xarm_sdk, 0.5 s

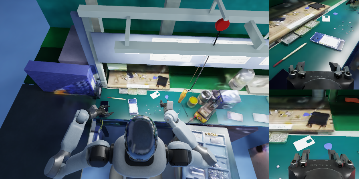R 505 -237 114, 77 -1 -63, -1 -100 0, 49. L 419 226 95, 47 -60 -64, -81 -59 -4, 67. Camera -145 28 1368, 52 0 -86, 1 -100 1
right.set_servo_cartesian([505.5, -236.9, 114.4, 179.7, -50.7, -0.5])
right.set_gripper_position(404)
left.set_servo_cartesian([419.4, 225.9, 94.9, -176.2, -49.8, -56.8])
left.set_gripper_position(555)

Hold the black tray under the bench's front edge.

right.set_servo_cartesian([559.9, -223.7, 110.9, 180.0, -50.2, -4.1])
right.set_gripper_position(336)
left.set_servo_cartesian([452.5, 209.6, 87.5, -175.9, -47.8, -65.3])
left.set_gripper_position(486)
